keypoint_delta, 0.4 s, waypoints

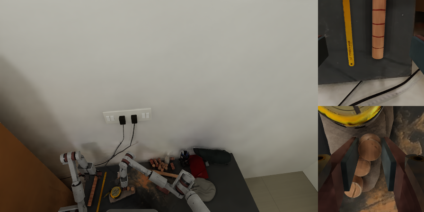R -211 1221 411, -11 99 -2, -27 -1 96, 23. L -414 1163 445, 0 100 0, -100 0 -1, 78. Camera 1275, 2 72 70, 100 -2 0

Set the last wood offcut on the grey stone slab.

R500511500496501508502501490 L503501499504500502495500500
